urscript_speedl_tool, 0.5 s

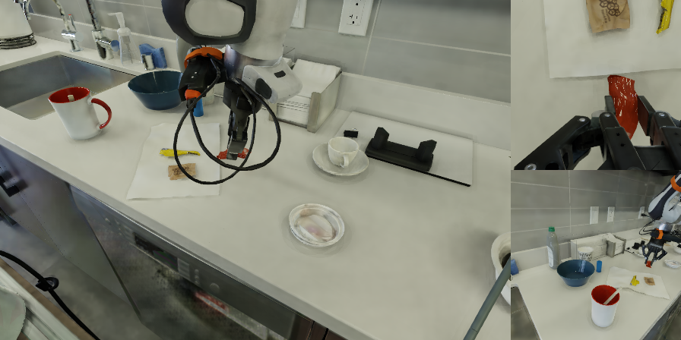R -47 340 485, -22 97 12, -2 -13 99, 28. Camera 399, 0 63 78, 100 0 0

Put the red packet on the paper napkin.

speedl(in_tool([0.073, 0.091, 0.040, 0.06, 0.05, -0.22]), a=5)
rq_move(254)
